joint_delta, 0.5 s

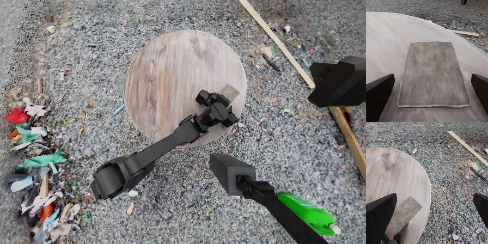R joints 0 81 109 -68 0 -1, 349 -330 298, 77 0 -63, 1 -100 1, 86. L joints -58 137 106 4 -14 -6, 388 -211 14, 66 -60 -45, -68 -73 -2, 86. Camera 225 -53 481, 14 5 -99, 0 -100 -5

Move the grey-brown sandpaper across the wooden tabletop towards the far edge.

L500503493511500500476
